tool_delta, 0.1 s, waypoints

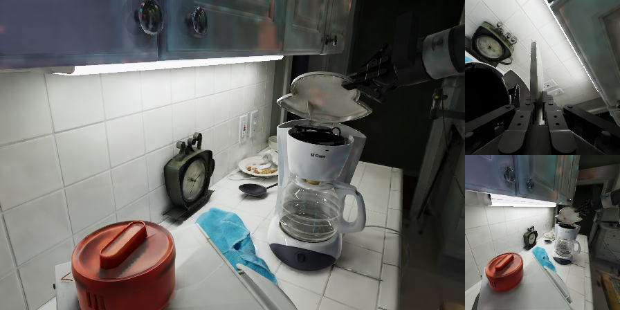R 258 69 667, -55 36 75, 22 -81 55, 6. Camera 498, 1 35 94, 100 -3 0

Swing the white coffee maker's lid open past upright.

R501504504501500501494
